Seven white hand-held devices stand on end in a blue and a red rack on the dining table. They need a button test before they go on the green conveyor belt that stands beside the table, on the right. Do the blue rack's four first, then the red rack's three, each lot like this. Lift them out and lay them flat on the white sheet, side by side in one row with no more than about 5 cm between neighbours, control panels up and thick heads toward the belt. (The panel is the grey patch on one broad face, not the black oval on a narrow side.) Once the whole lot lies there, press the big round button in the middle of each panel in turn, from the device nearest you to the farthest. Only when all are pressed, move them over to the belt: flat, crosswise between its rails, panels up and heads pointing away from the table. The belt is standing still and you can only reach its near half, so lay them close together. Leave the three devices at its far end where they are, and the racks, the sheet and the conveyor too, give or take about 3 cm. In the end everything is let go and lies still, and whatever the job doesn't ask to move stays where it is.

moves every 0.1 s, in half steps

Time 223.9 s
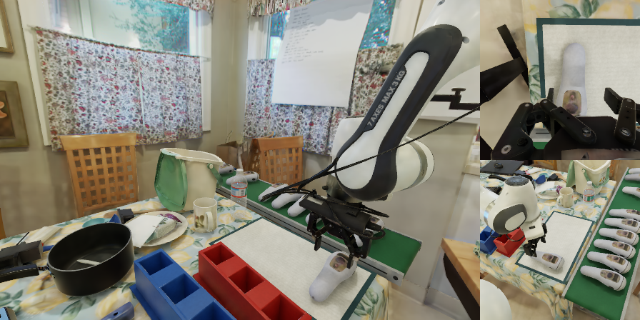C516 R561600372498600501429498571075e604442325

R505498494496502495500
R505498496
R502498496
R500498496
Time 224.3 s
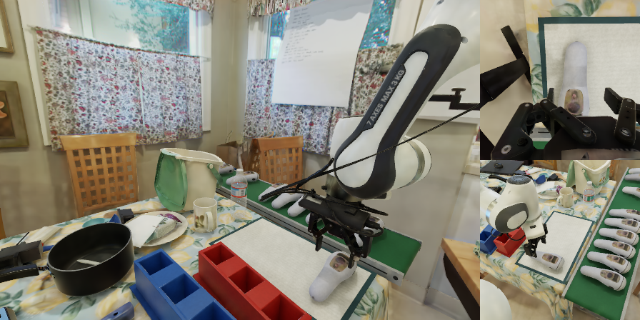C516 R561600372500600500430500572075e604442325

R500498496
R500498496
hold
hold
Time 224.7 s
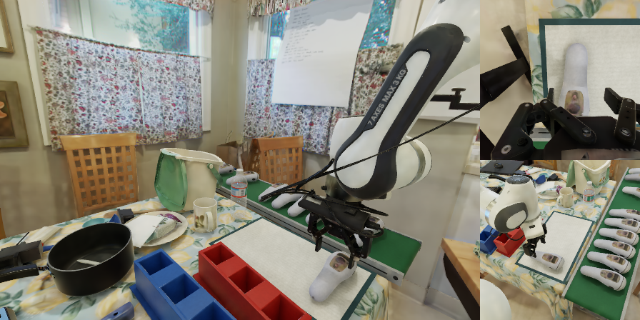C516 R561600372500600500430500571075e604442324

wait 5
R503514499
R503528499
R502554501
R499578502
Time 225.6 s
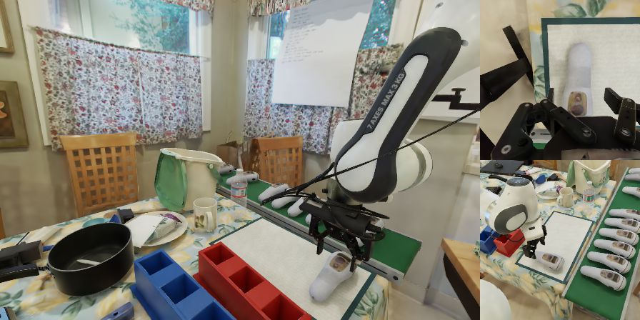C516 R562603371501600499430502571075e603443325

R495590509
R491594513
R490582515
R488566514
